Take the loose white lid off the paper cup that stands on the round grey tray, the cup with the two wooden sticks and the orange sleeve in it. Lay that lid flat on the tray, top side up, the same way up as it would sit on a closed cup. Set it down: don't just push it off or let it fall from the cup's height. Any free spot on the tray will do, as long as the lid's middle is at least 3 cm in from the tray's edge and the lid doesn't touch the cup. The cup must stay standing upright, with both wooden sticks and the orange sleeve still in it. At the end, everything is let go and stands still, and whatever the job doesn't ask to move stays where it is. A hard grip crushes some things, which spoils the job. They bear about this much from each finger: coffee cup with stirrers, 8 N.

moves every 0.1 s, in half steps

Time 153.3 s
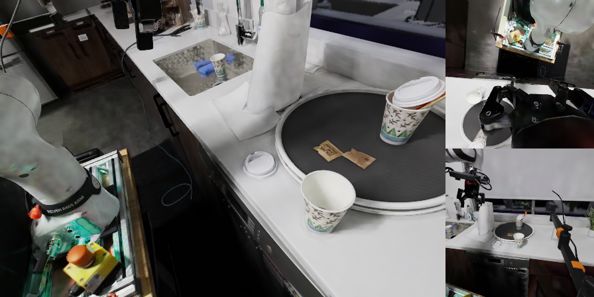C543 R460527344470595498442484580088e366468320

R529506508500506496500
R557510516498512492500
R567512517497514490500
R582514521497518490500
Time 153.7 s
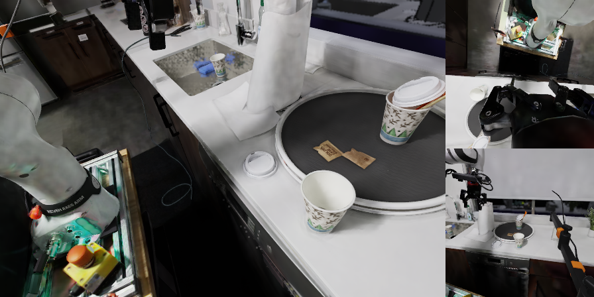C543 R465528345473596498444486581088e368467320

R593514524498522487500
R601514527497526486500
R581510522499522489500
R581510522498522487500
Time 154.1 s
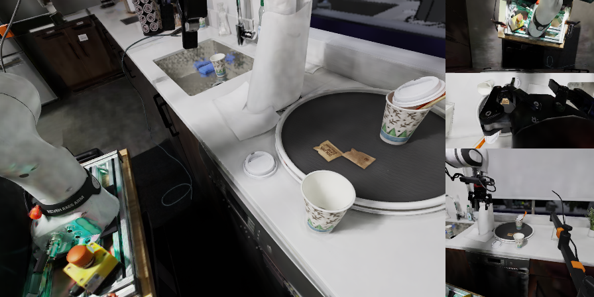C543 R478531349480598498451491587088e376465324

R586510524499526485500
R596510525499530480500
R575508520500524487500
R578510521499524485500
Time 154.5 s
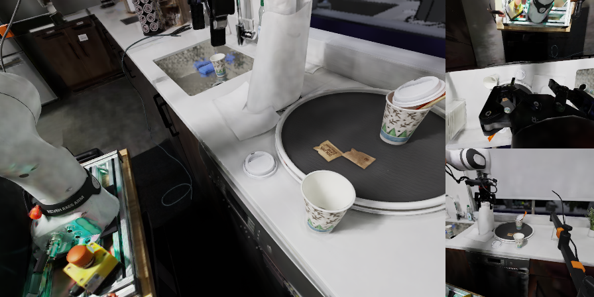C543 R490534352488599499461496592088e381464326

R585512522498528483500
R592512523497530481500
R598516524497534481500
R601518523496534479500
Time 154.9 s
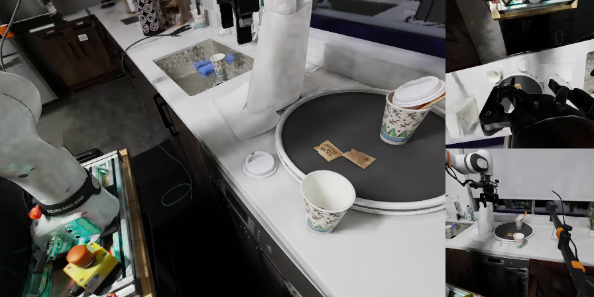C543 R502536355497600499474500597088e387463329

R595518519496532479500
R596518516496534479500
R599518515494534479500
R593516511492532479500
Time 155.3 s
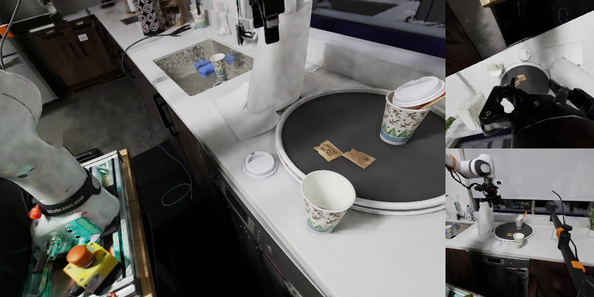C543 R515539359507600498490503599088e393463333

R596516512492532479500
R598518513494534479500
R592518509494532479500
R597520509494532479500
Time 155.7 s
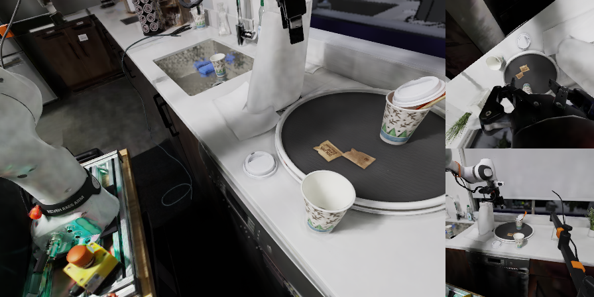C543 R528542362517598494506505600088e400464336

R599522510494532479500
R595520510494530479500
R599522510494532479500
R602524511494532479500
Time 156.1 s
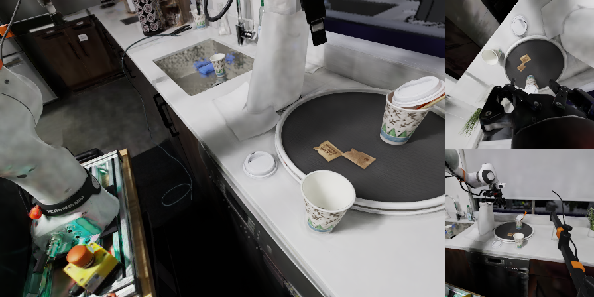C543 R540545364526596488522506597088e409465340

R602524511495532480500
R605526512495530480500
R607528513496530479500
R610530514495530478500
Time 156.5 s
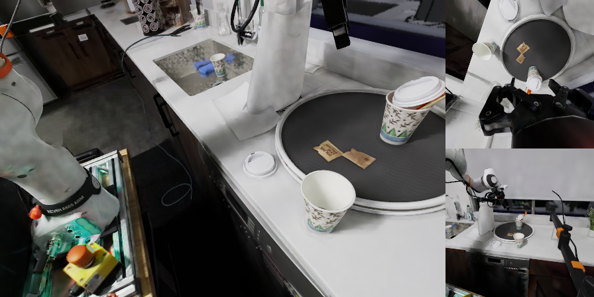C543 R553549365533593482537505593088e418469344

R584522511496522484500
R584524511496520484500
R589526511496522484500
R598528513495524482500
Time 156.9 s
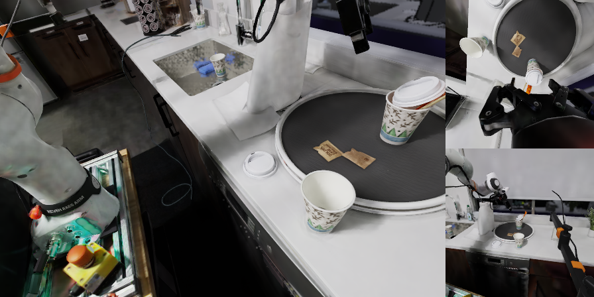C543 R564554367537590477548503588088e428474347

R583526509495518487500
R587532508495516487500
R590536506495516487500
R596538503495516487500
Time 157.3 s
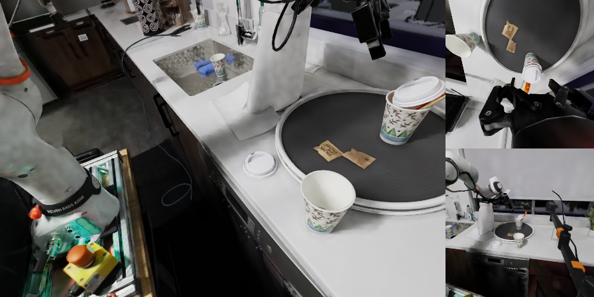C543 R575559368539588472555502583088e436480351

R582532503496512488500
R573534499495508491500
R563532495496504493500
R555528493497502495500
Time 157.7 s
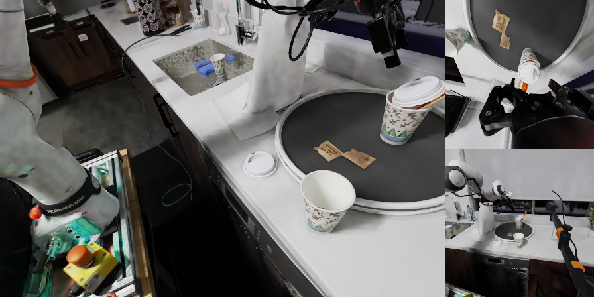C543 R583564368541586470558501581088e444487354

R546524494
R539520494
R535518494
R532516493
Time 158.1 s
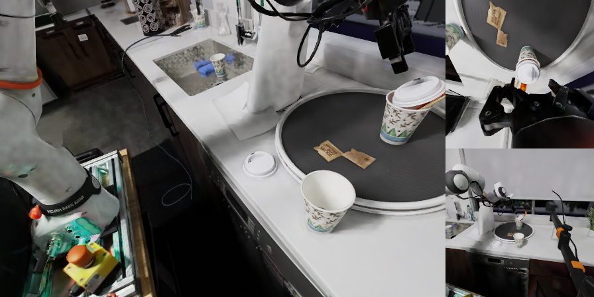C543 R587568368541586469559501581088e447491355

R530514494
R529514494
R527516495
R522514495
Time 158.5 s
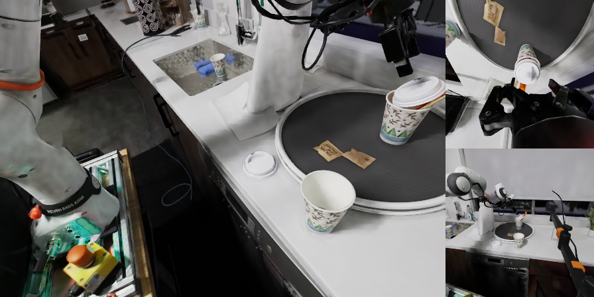C543 R590569367541585469559501581088e449493355

R518510495
R514506497
R512502496
R510502497
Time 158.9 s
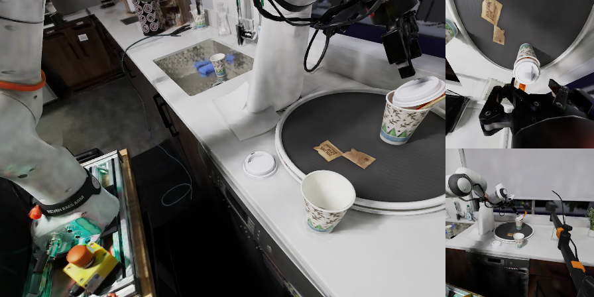C543 R591570367542585468559501581088e450494355

R508502498
R504504500
hold
hold
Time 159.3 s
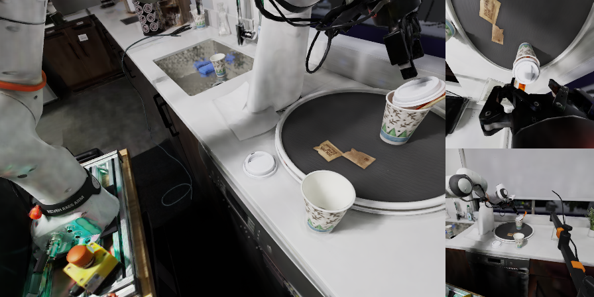C543 R592570367542585469559500581088e451495355

hold
hold
hold
R497514490500498500500
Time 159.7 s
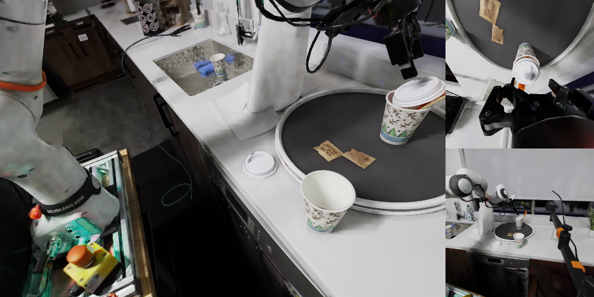C543 R592570367542585469559500581088e451495355

R496526484500496500500
R495536478500494500500
R493532481
R493528486
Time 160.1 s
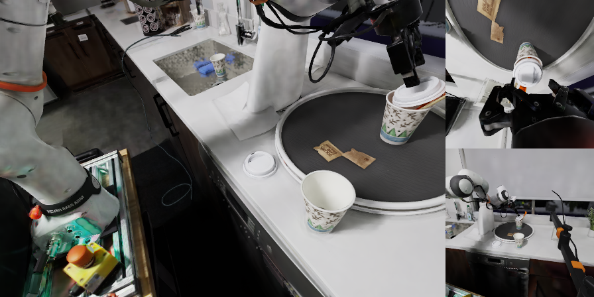C543 R593574365543585470557500582088e452495354

R495522489
R496520493
R496520493
R498522492
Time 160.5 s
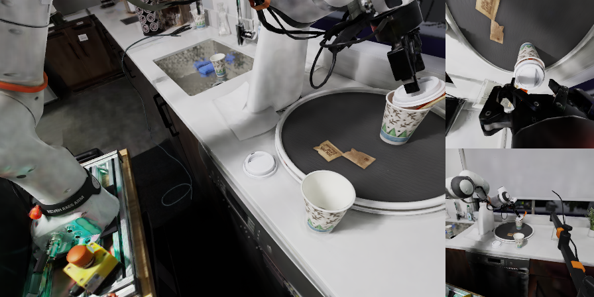C543 R594577364543585471556500583088e453496354

R500520491
R500518491
R499512494
R498508496
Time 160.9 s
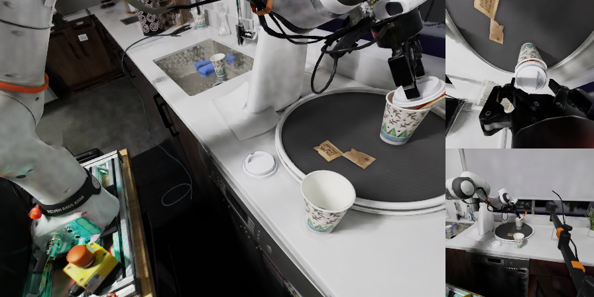C543 R594579363543585471556500583088e453497354

R497504499
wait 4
R496502500
R496502500
R496502500
hold
hold
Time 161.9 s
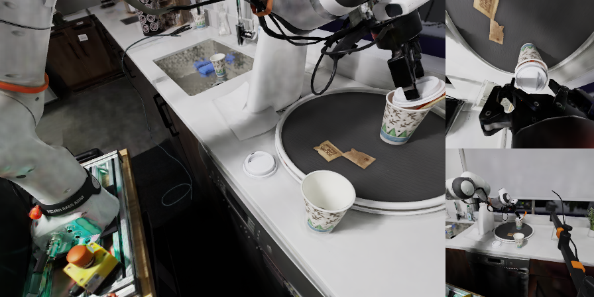C543 R594580363543585471556500583088e453497354

hold
hold
R497496499
R497496499
R497496499498498501460
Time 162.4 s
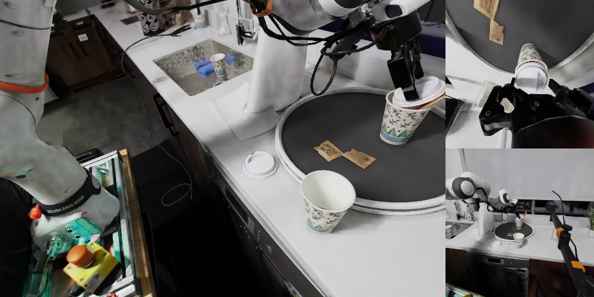C543 R594580363543585471556500583087e453497354

R497496499498498501460
R497496499498498501460
R497496499500500500460
R497496499500500500460
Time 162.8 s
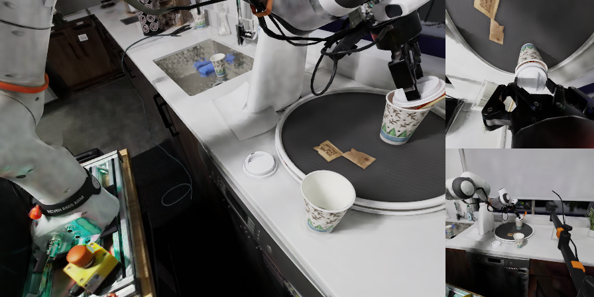C543 R594580363543585471556500583075e453497354

R497496499500500500460
hold
hold
hold
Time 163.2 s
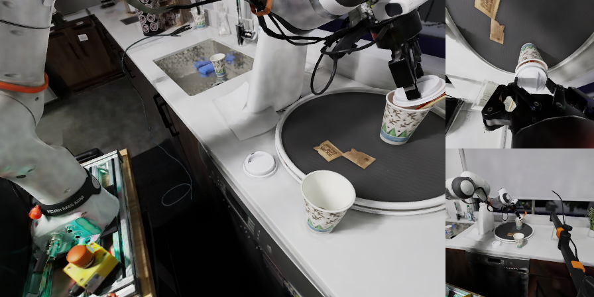C543 R594580362543585471556500583075e453497354

hold
R496482504
R492462506
R471440517508500512490
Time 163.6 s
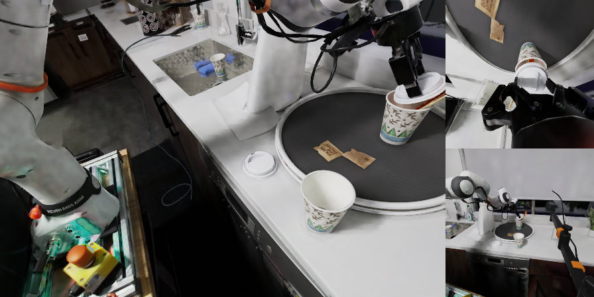C543 R594577363544585471556500583075e452496354

R449426528514500524490
R452444524514500524490
R469462518511500517490
R486488507507502510490
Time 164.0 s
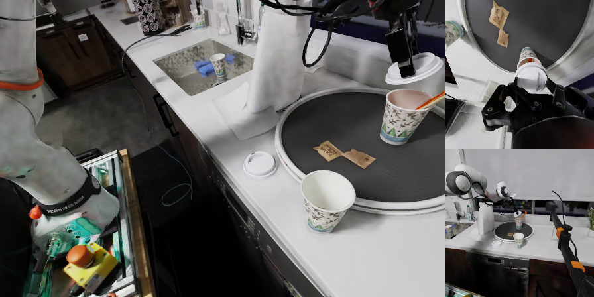C543 R588567366538589475555500584075e449491352

R495508503506502508490
R499516503506502508490
R499514503505502506490
R504510503503502505490
